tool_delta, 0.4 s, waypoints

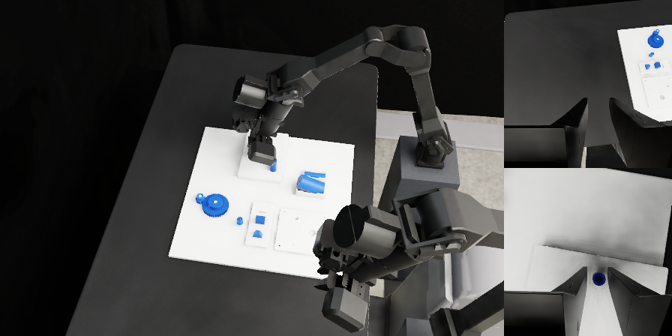R 0 1058 894, -37 93 0, 1 0 100, 20. L 112 802 413, -55 82 14, 27 1 96, 22. Camera 1096, 0 79 62, 100 0 0

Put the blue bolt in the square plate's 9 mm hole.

R500499500500500500483 L500500500500500500499
